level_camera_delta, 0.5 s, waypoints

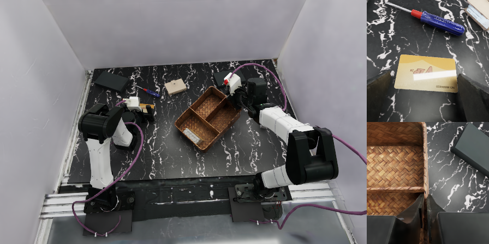R 201 722 560, -48 50 72, 69 -29 66, 5. L -218 846 588, 12 16 98, 99 -10 -10, 90. Camera 868, -1 86 52, 100 1 0

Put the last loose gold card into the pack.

R500500500500500500495 L515519493497500512501
